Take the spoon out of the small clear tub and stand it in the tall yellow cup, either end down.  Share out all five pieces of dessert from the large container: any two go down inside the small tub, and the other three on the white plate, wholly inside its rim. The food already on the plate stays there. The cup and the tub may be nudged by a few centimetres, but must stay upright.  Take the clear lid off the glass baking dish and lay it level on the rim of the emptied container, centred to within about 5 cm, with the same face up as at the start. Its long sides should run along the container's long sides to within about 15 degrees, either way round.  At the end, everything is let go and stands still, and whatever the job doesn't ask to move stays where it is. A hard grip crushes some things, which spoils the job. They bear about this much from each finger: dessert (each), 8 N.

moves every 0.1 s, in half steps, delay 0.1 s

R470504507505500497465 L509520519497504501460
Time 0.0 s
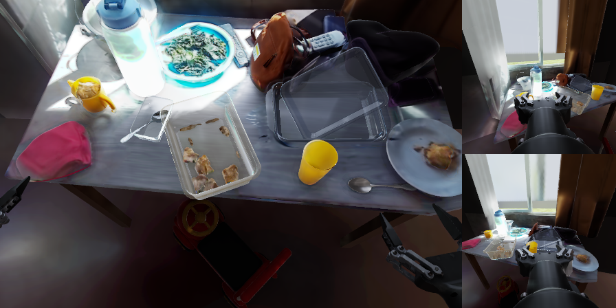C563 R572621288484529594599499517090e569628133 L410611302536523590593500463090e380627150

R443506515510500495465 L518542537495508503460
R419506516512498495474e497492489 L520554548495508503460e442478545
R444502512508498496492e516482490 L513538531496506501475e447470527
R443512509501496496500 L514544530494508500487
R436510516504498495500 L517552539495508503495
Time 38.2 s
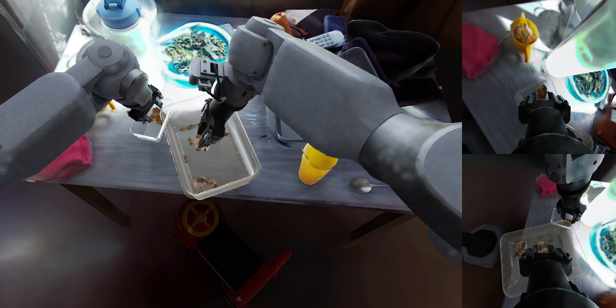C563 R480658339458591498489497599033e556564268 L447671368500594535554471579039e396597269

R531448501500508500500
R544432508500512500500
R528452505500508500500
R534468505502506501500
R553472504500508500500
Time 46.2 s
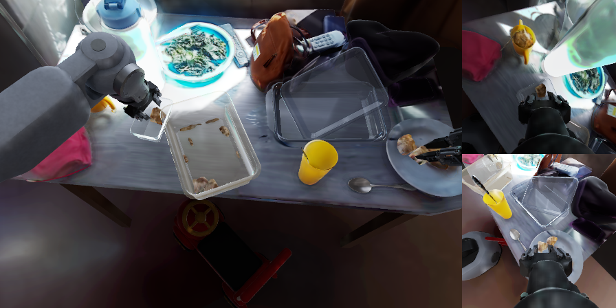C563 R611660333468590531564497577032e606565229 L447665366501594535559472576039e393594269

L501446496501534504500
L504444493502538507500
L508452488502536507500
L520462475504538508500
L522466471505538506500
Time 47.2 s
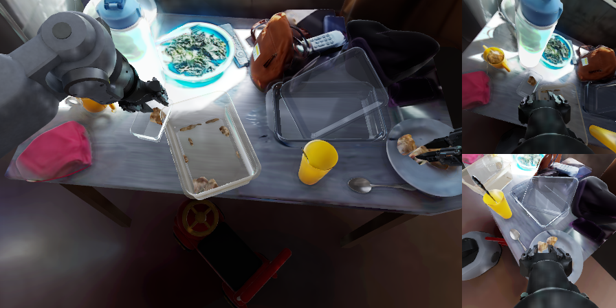C563 R611660333468590531564497577032e606565229 L458646355514592535595477522039e383585266

L534480460507538504500e479464493
L534484458505538506500e480458496
L530484457504540508500
L532490458503540505500
L532492460503538503500
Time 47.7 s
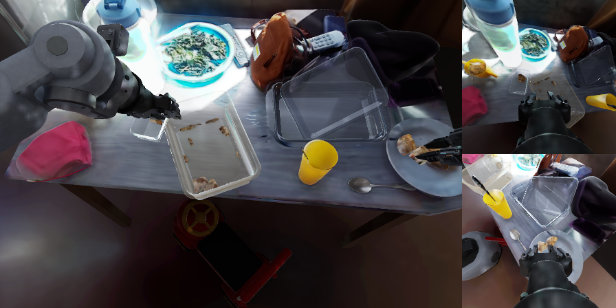C563 R611660333468590531564497577032e606565229 L468642345523592533597480487039e380577265

L530494459505538506500
L521496460504538508500
L520502458501538509500
L519504460501538509500
L521508460502538507500
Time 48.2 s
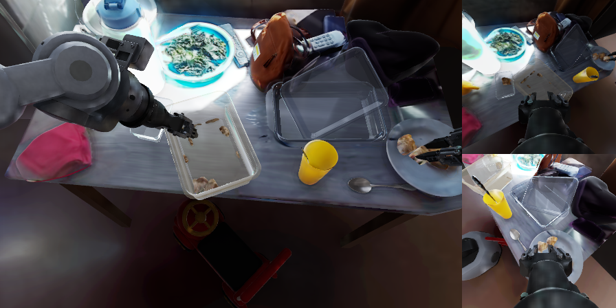C563 R611660333468590531564497577032e606565229 L479640334532591525587482454039e383548265

L521510460502538507500
Re496492507 L523516459498538506500e558432502
Re496492507 L524516464496538505500e561442505
L514520475494536506500
L512524481492536506500
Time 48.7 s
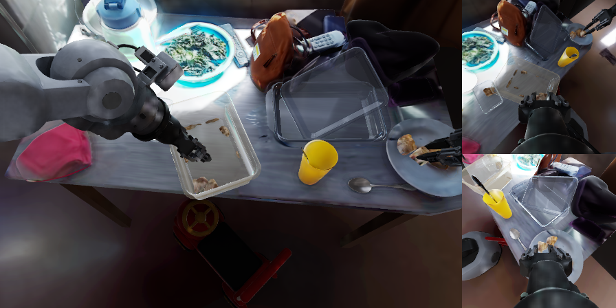C563 R611660332468590531564496577032e606565229 L487643323536593511565483426039e396531266

L511528487491532503500
L504530493491526503500
L501526498492520504500e555492511
L500520500494514505500e563482507
L494516505496512505500
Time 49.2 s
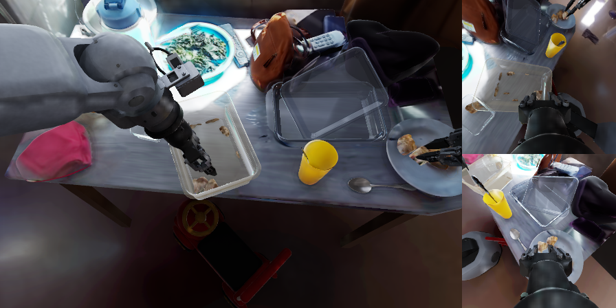C563 R611660333468590530564497577032e606564229 L491650318535594494544478413039e408531270

L493516508495510503500
L498516506495510503500e542498507
L499516504495510503500e547496504
L497514503497510503500
L493510508
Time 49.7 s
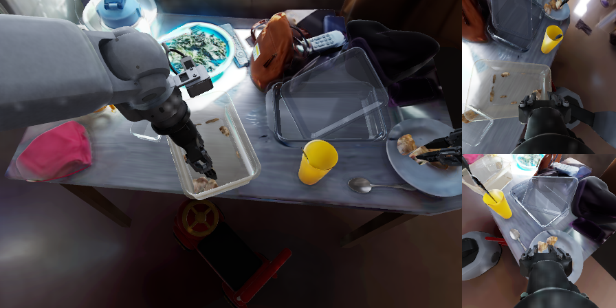C563 R611660333468590531564497577032e606564229 L491653317531594486535474410039e418530272

L497506503
hold
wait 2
R501528496 L499530502500500500507
R502550494 L502552501500500500507
R503554490 L499554496497500501506
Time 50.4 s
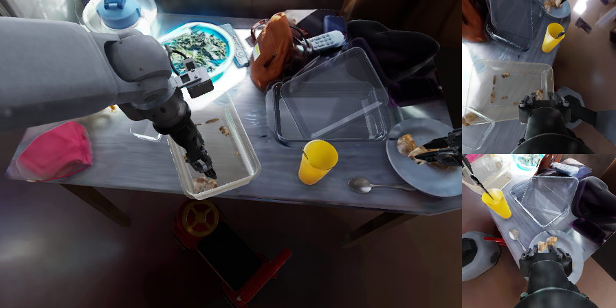C563 R611663333468590531564496577032e606565229 L491657318531594485534475410042e420532273

R504536495 L501542498
R503526499 L501534503
R503522499 L500532500
R503518499 L500526500
R502510501 L497514501
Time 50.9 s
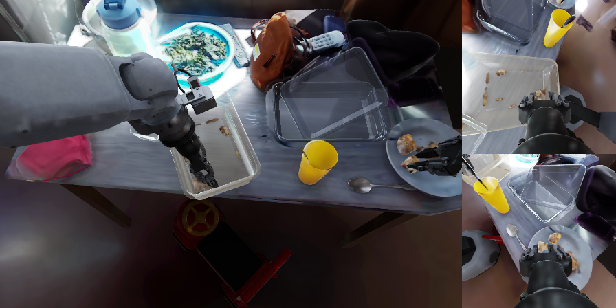C563 R611671332468590530564496577032e605569231 L491668317531594484534474410046e422539275

R502506501 L497512501
L499514504
L499518502
L499516502
L497516501
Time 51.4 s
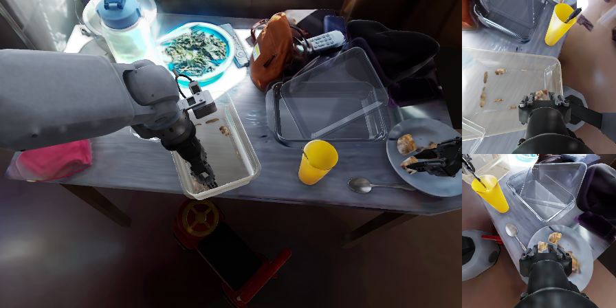C563 R611672332468590530564496577032e605570231 L491671318531594484534474410046e422542276

L497512501
L498506499
hold
hold
hold
R500500500499500502514 L499500502500500500487
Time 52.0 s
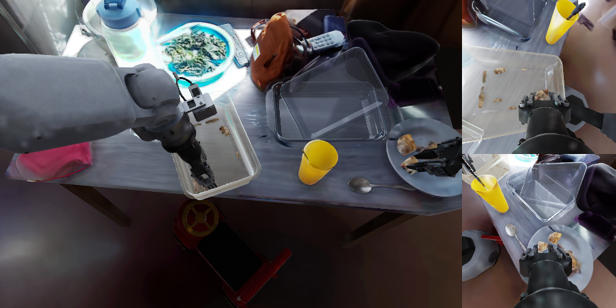C563 R611672332468590531564496577032e605570231 L491672318531594484534474410046e422543277

R500500500499500502510 L500500500500500500487
R501500498500500500507 L500500500500500500490
hold
hold
hold
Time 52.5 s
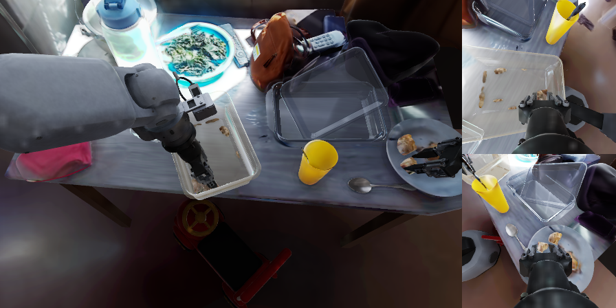C563 R611672332468590530564497577042e605570231 L491672318531594484534474410034e422543277

L500500500500500500505
L500500500500500500505
hold
hold
hold
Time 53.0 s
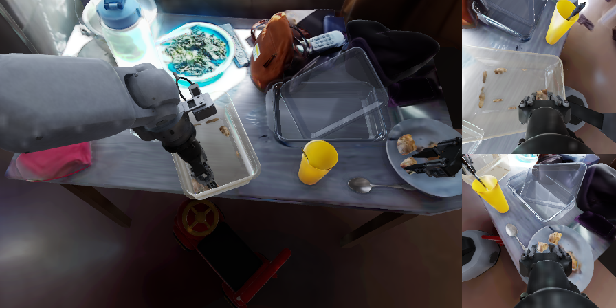C563 R611672332468590531564497577042e605570231 L491672318531594484534474410038e422543277

hold
L500500500500500500492
L500500500500500500492
L500500500500500500494
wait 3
R508464494499498497500 L498472506
R517428486499496497500 L496442513503500499500
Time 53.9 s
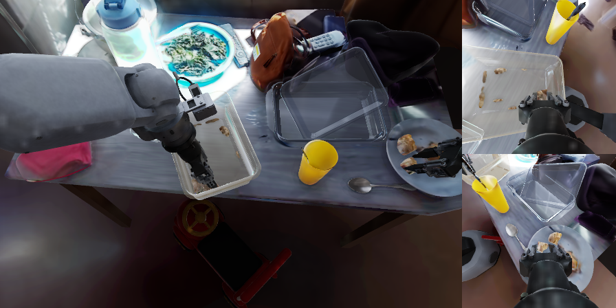C563 R611671331468590530564497577042e605569231 L491672318531594484534474410033e422541276

R487404502499486496500 L496408518507502498500
R455410511497478491500 L496392513509504499500
R427432525498476493500 L491406514509504499500
R425458525499482496500 L481426519507504498500
R429476518497484495500e488488517 L474440521507504498500
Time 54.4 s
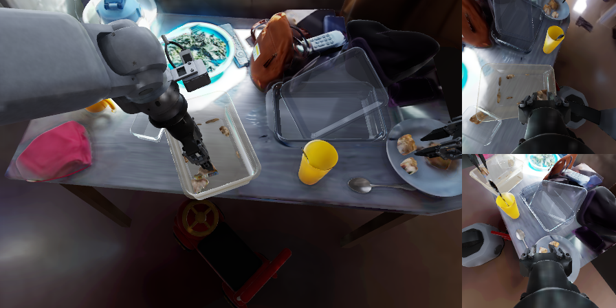C563 R605652333470592524553496585042e604559231 L489651321531594489532479408033e419529271

R450484513499488497500 L484458518505502497500
R444480518500488500500 L473476527504502499500
R440478517499488497500 L456486539506502500500
R424472522497484495500 L443484555509502499500
R447480515499488496500 L461486538
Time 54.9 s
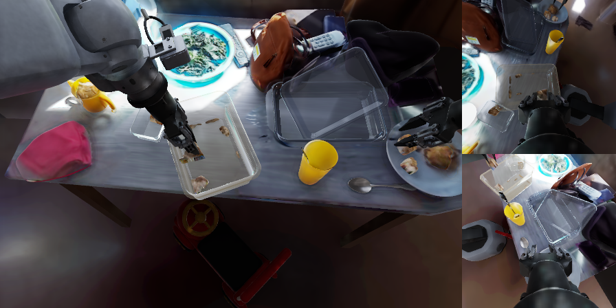C563 R591647336470594519543496590042e601556235 L481643328531595493528483405033e415525269

R452482514499488497500 L463490539504500499500
R445480514497488495500 L457492543504502499500
R426474523499484496500 L443490553506500500500
R449480515499488497500 L461492538
R452484512499490497500 L463496537504500499500
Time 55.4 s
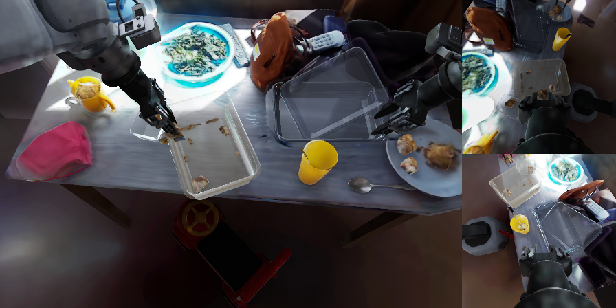C563 R576642340472595514533496594042e595553241 L470641338532595496526487404033e411527269

R443480515499488496500 L455498542505504497500
R426476516499484496500 L441498553507502498500
R446484510499488497500 L458498539e477522505
R450486507499488497500 L463504537504500499500e477528507
R439486506499486497500e467478523 L462510540505502497500
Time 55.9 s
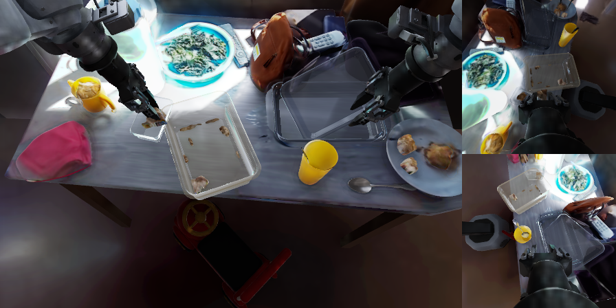C563 R564638342474596510523497597042e589550247 L460641348532595499524491403033e408531270

R420484508499482496500e458474527 L448514551507502498500
R450492505499488496500 L461508536
R450496499499488497500 L474528523
R439496495499486497500 L482550517502500501500
R418494495499482497500 L481568515e489554515
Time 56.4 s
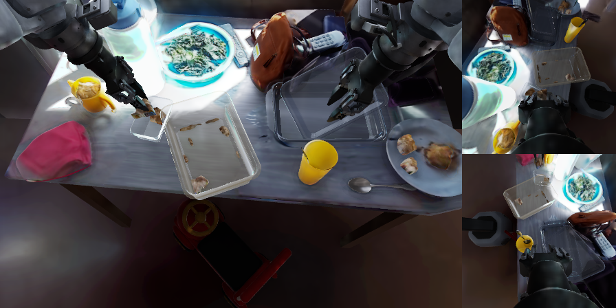C563 R550635343476597506512497599042e582546252 L452646356533594502522495403033e406538273

R442496496501488498500 L488546511502500501500e489540509
R447500494501488498500 L498516506
R437502488501486498500e472480510 L501496504
R416504486501482498500e464478516 L502496501
R447504488499488497500
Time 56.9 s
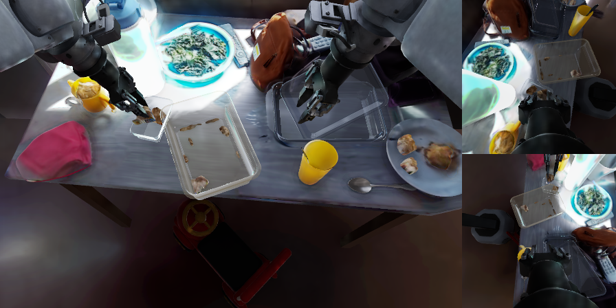C563 R533635342477597503500497600042e576543255 L450654357532595503522496403033e405545274

R450508484500488500500
R441512481500486500500
R424514474501482498500
R445508483500488500500
R447508481500488500500
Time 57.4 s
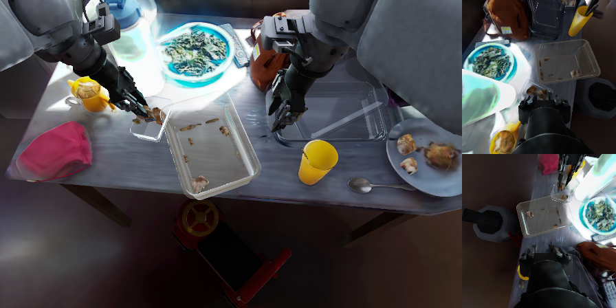C563 R520637337478598501488497599042e571541257 L450653357532595503522496403033e405545274

R437510480500488500500e472488510
R421514471500484500500e464490514
R450510480501488498500
R454512481501488498500
R439512481501486498500
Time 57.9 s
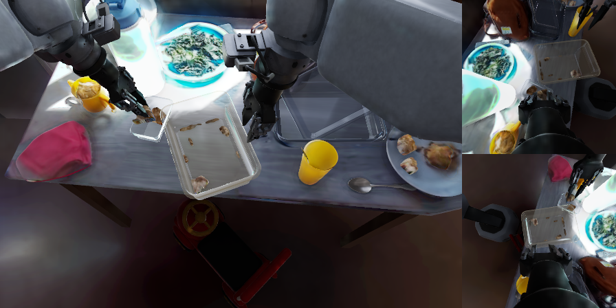C563 R507639333479598499479497598042e565540259 L450653357533595503522496403033e405545274

R423514471500484500500
R446512479500488500500
R450518478496488499500
R444524478494486498500
R438526476494484498500
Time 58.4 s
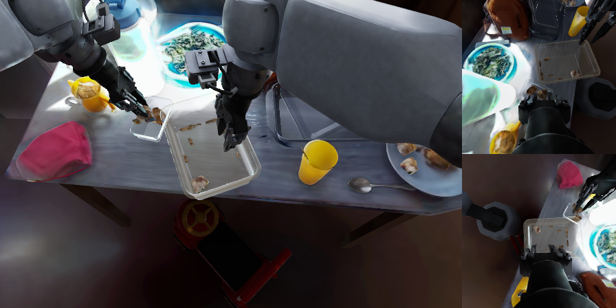C563 R493643328481598496468498595042e558540262 L450653357533595503522496403033e405545274

R453520483496488499500e474526517
R468522488492490499500e476532517
R476526488490492499500
R483526495490494497500
R487520494492496498500
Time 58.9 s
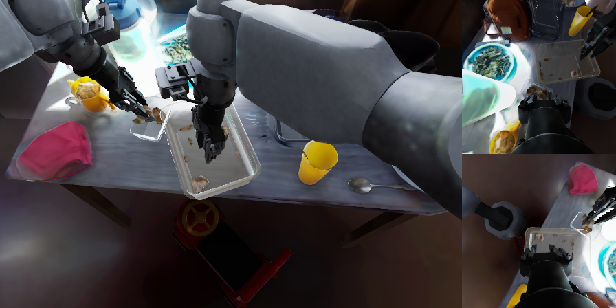C563 R484648324483598487458505591042e550546266 L450653357533595503522496403033e405545274

R490518497494498498500
R491516495494496500500
R489516494494496500500
R491516495494498498500
R491514495494496498500
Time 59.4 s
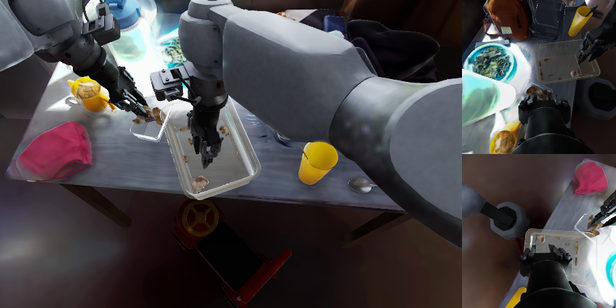C563 R482652322486597482456510589042e545550268 L450653357533595503522496403033e405545274

R493510496
R496506499
hold
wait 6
R497528497501494503507 L500530500
R494556492503488503507 L500558500
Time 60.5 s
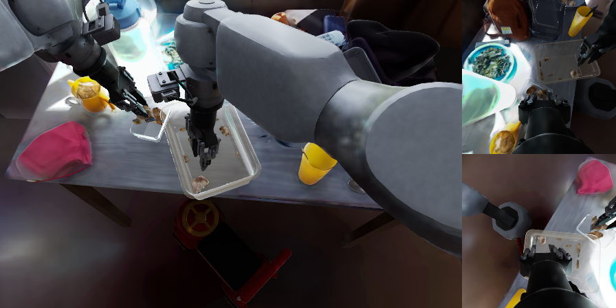C563 R481654322486597480454512588043e542552269 L450654358533594504522496403033e405546275

R498562485501488503506 L499570497
R497552484499488502500 L501552498
R497542491500492500500 L501534503
R496538492500494500500 L501526504
R497528495502494501500e508528502 L501522503e497524503
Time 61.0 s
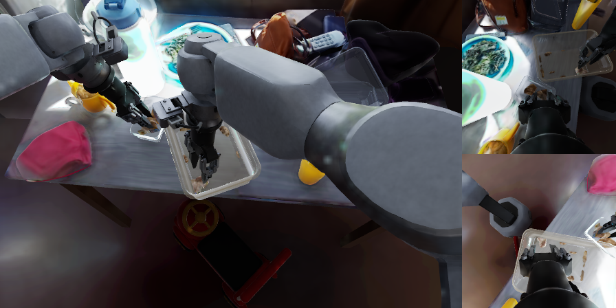C563 R480667319486597479446510583049e542558270 L450666357533594503522495403033e406552276

R501516498e510522501 L501514503e495518503
R495512494 L499506502
R497512497 L496502505
R497516495 L497502503
R499514497 L497502503
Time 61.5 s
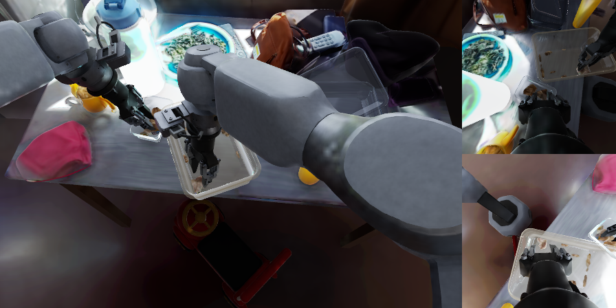C563 R480672319486597480444509582049e543562271 L450668357533594503522496403033e405555277

R499514497
R499516497
R501510498
hold
Re506510500
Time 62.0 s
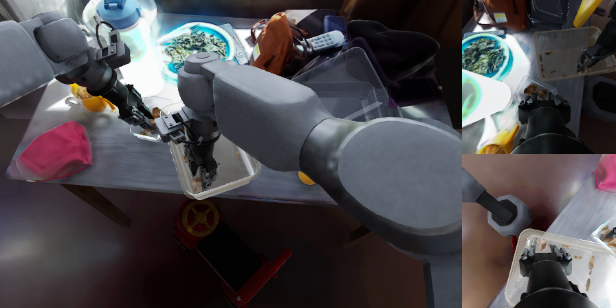C563 R479675318486597480444509582049e542564271 L450668357533594503522496403033e405555277

Re506510500
R496498499
hold
hold
hold
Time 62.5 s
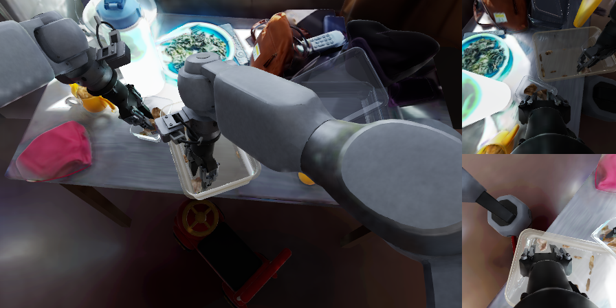C563 R479675318486597480444509582049e543565271 L450668357533594503522496403033e405555277

hold
hold
hold
hold
R500502500499500502477 L500500500500500500507
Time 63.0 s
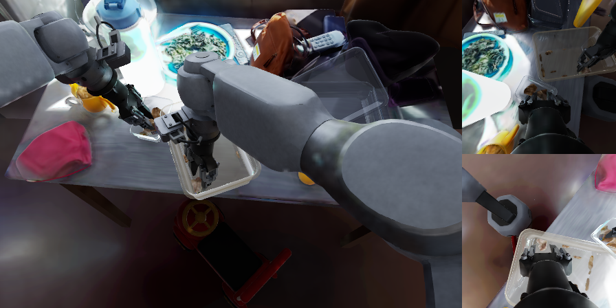C563 R479674318486597480444509582049e543565271 L450668357533594503522496403033e405555277

R500502500499498502477 L500500500500500500507
R502500501500500500484 L500500500500500500505
hold
hold
hold
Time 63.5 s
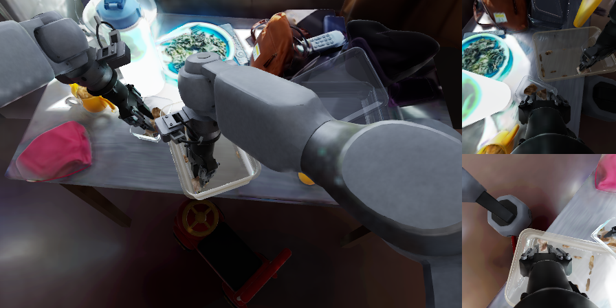C563 R479675318486597480444509582028e544564270 L450668357533594503522496403039e404553276

R504470508 L491464495
R508442513502500501500 L482428490
R511410526511508504500 L482396484499496496500
R511396526517514505500 L491390470495492494500
R516406522516514503500 L501420469492486491500
R520424517512512502500 L507448477493482487500e453482475
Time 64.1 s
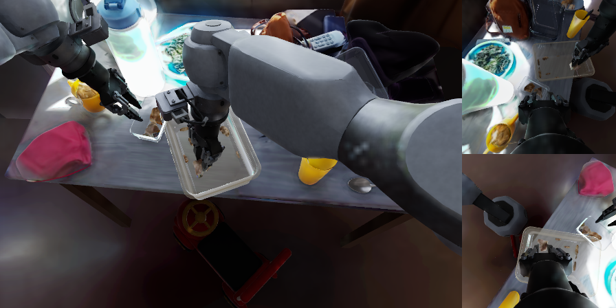C563 R483657323483598488450502586028e550555268 L447649354535594503526493404039e398543271

R524436516511512504500e546470479 L505466478492480487500e454496479
R515460511508508502500e531486487 L506478487494488492500
R529476513502508501500 L511478493496488492500
R548480515500510500500 L510480488493482489500
R567472527502514501500 L507474485492480487500
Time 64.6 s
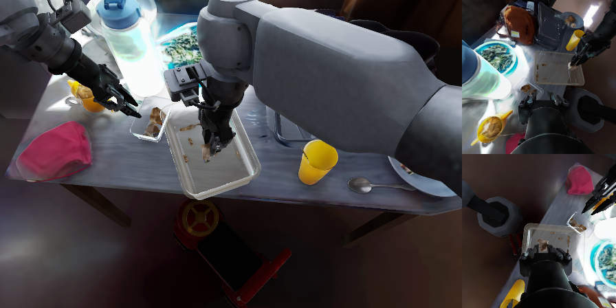C563 R489645327482598496457496590028e559548264 L448642350542591503539484409039e391540267

R545482518503510499500 L505484491494488492500
R541488515501508498500 L507484492494488492500
R555488519500510500500 L509482490493482489500e492480487
R573484527500514500500 L506478487493480487500e488476484
R548490519500510500500 L499490489495488494500
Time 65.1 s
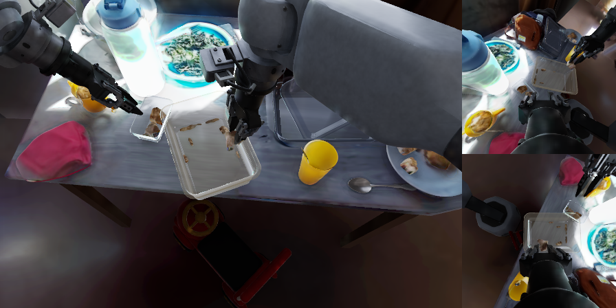C563 R503641332481598498466495594028e566546261 L450636348550586504551475418039e386538264

R545490518501508498500e504484493 L501490490494488494500
R557488518499510497500e507482492 L506486489492482491500
R575482528501514498500 L506482489492480487500e490478484
R548488519500510500500 L506488489495488490500e507474492
R547490517500510500500 L497494491495488496500
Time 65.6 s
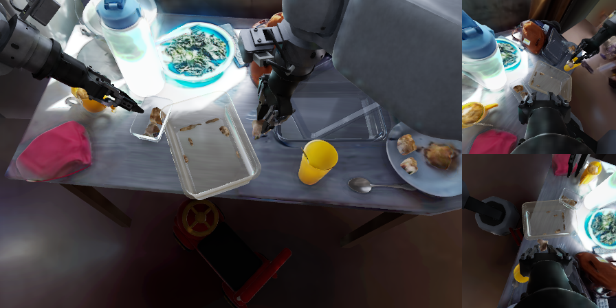C563 R516638337482598499474496596028e569544259 L451633346557582507559465427039e384534261

R555488517501510498500 L504486489492482491500
R574486523501514498500e507486492 L506482487491480489500
R549490518500508500500e497484495 L505488491494488492500e507476492
R554492515501508498500 L507488490494488492500e515468492
R561494513501512498500 L502488488492482493500
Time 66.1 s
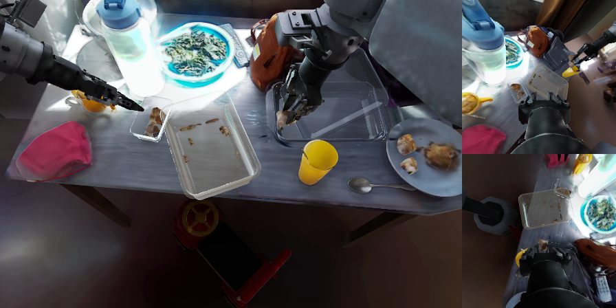C563 R530636341483598500482496598028e572542257 L453629345562578510566456439039e382530258

R577490514501516498500 L502486486490480491500
R551492510500510500500 L504490489494488492500
R551496506500508500500 L506490489496488492500e509474490
R562500503498512499500e511494491 L507486490493482489500e512466487
R581502503498516499500e516494488 L502486486490480491500
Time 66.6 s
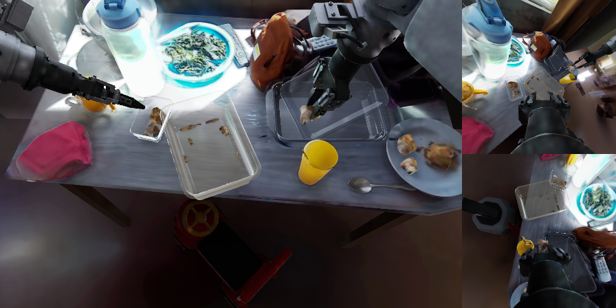C563 R543634342483598502490497599028e575542255 L454626343566574515570447451039e382526255

R554498502501510498500 L499494489494488494500
R551500497500510500500 L502490488494488492500
R559504493500510500500 L506486489493482489500e505474485
R579508489500514500500 L505484485491480489500e506470481
R550506493500510500500 L502494488495488496500
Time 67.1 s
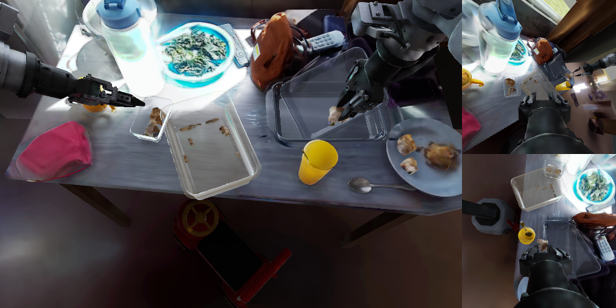C563 R560635341483599503501497600028e580542252 L455623341570569521571438467039e381521251

R547508490500508500500 L501492490494488494500
R557512486500510500500e517494485 L506486489493482489500
R576516480499514502500e524496478 L504484487491478489500
R548508486498508499500 L504490487494488492500
R547508485500508500500 L504490489494488492500
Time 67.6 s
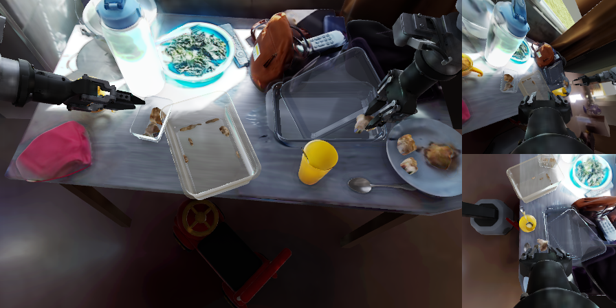C563 R573638338482598504509498600028e585542248 L455620339571565527570432480039e379519247

R554512481500510500500 L505486491493482489500
R574518473499514502500 L507484485491480489500
R545512483500508500500 L504490489494488492500e463516478
R543514482500508500500 L504490489494488492500e424556468
R551516478499510502500 L507484490491482489500
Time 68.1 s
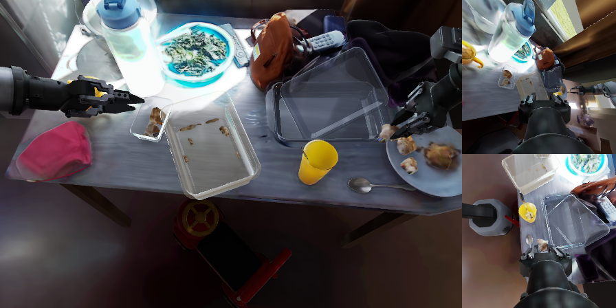C563 R585640334482598506517497599028e591544243 L455617337571562533567427493039e373522242

R572520472497514501500 L517476485490480484500
R548514482498508499500 L518476489496488486500
R543514482500508500500 L516474490496486486500e447636469
R555516480499510502500 L514474490494482486500
R572520470499514502500e516508484 L509476486490476484500e470690463
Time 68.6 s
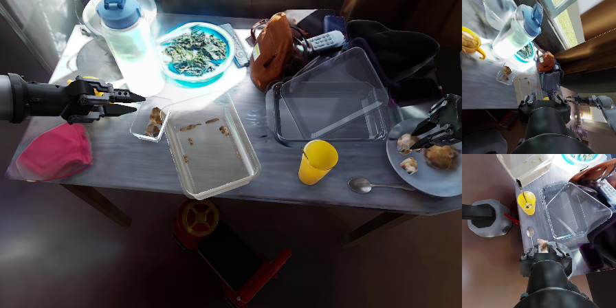C563 R598643329482598507525498597028e595546239 L458615335571559538562422506039e352554234

R548514482500510500500e506500494 L499476491493480487500e488670471
R547518485498508499500 L488472490492474485500e500674466
R552524487500510500500 L480472491488470484500e514678462
R563534480500514500500 L485474487488470484500e521656467
R545524485499510502500 L487478488490476484500e519614472
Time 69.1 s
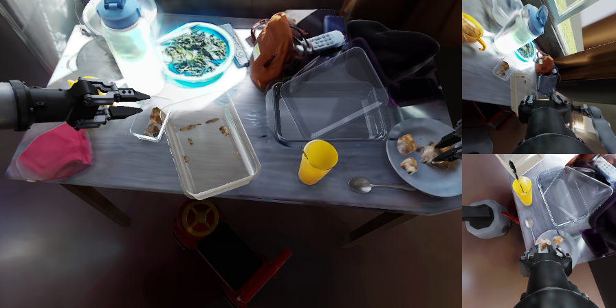C563 R611649324481598508534499594028e598548237 L460612333570556544555418517039e351583231

R532524493500508500500 L489482488493480487500e515578478
R526528498500506500500 L501484492495486490500
R522528496499506502500 L509486490496492492500
R520524498500506500500 L504492493497494495500
R515518500 L504494493497494497500
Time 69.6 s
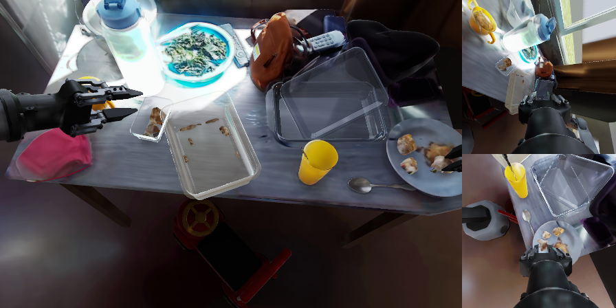C563 R619655322481598509539499592028e599553237 L459608332568552551544415529039e354600228

R510514501500504500500 L504494493499494497500e516532501
R510512501 L506494494499496497500e520538502
R510512501502504501500 L506496494
R510512501 L503494497499496497500
R511512499499504502500 L503494497499496497500e521534500
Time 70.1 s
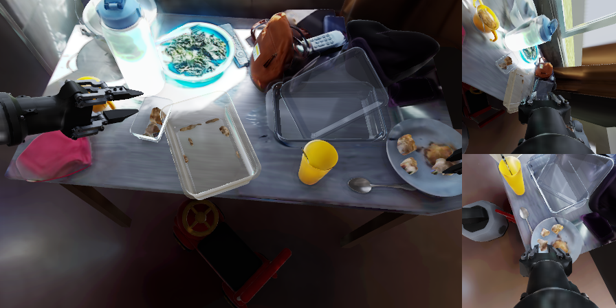C563 R621658322481598510542499591028e599556238 L459607331567552553541415532039e357606228

R506508500 L504496495e529546503
R502504501 L506496495
hold
hold
hold
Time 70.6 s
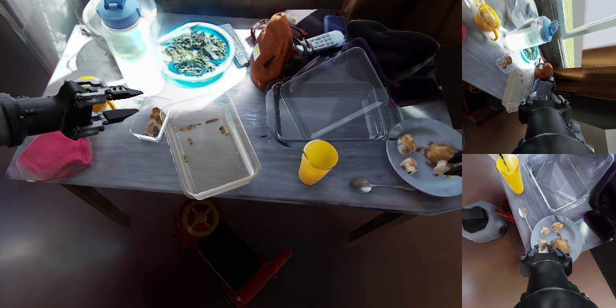C563 R623660322481598510543499590028e599558238 L460607330567552554539414533039e360611228

hold
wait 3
R499518502
R499534502
R501538498
R503528499
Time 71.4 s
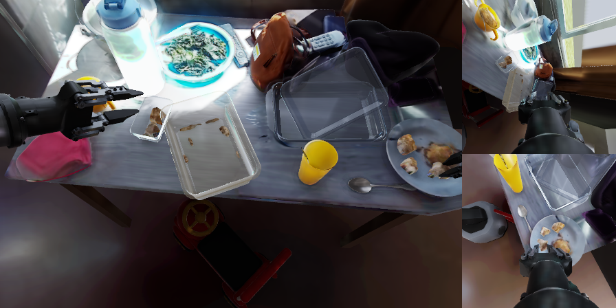C563 R622664322480598510543499590028e599560239 L460607330567552554540414533039e360611228

R502520501
R502516501
R502514501
R502514501
R501514503
